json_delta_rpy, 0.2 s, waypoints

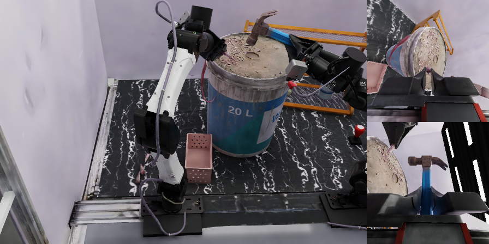R 215 -48 479, 61 74 29, -15 -26 96, 25. L 287 139 418, 82 -36 -45, 15 -61 77, 14. Camera -738 297 997, 76 -3 -65, -4 -100 0

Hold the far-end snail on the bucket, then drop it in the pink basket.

{"right": {"rotation": {"roll": 0.3, "pitch": 0.3, "yaw": 0.0}, "grip": 0.00}, "left": {"position": {"x": 8.8, "y": -30.4, "z": -5.0}, "rotation": {"roll": -5.8, "pitch": -0.2, "yaw": 0.6}, "grip": 0.00}}
